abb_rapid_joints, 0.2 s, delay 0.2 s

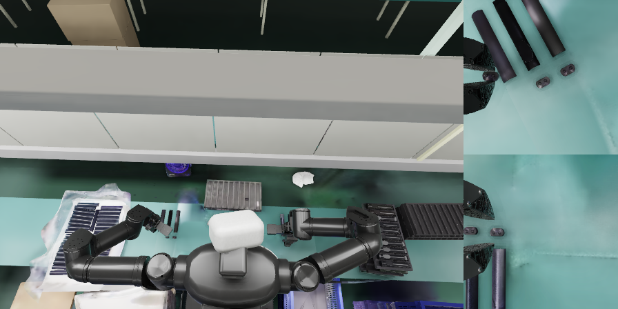R joints 80 -114 -39 -138 -37 58 15, 229 -292 44, 0 0 -100, 100 0 0, 31. L joints 94 88 54 -120 -24 11 -52, 267 426 46, 3 6 -100, -87 49 0, 12. Camera -83 7 1436, 52 1 -85, 3 -100 1
T_ROB_R: MoveAbsJ [79.9,-113.6,-39.2,-138.3,-36.9,57.6,14.7], vmax, fine, tool0;
T_ROB_R: g_MoveTo 30.6;
T_ROB_L: MoveAbsJ [94.4,88.3,54.0,-120.1,-24.2,11.0,-52.3], vmax, fine, tool0;
T_ROB_L: g_MoveTo 11.7;

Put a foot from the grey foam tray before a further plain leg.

T_ROB_R: g_MoveTo 32.2;
T_ROB_L: MoveAbsJ [85.9,82.2,43.9,-122.4,-26.4,6.0,-51.9], vmax, fine, tool0;
T_ROB_L: g_MoveTo 0.0;
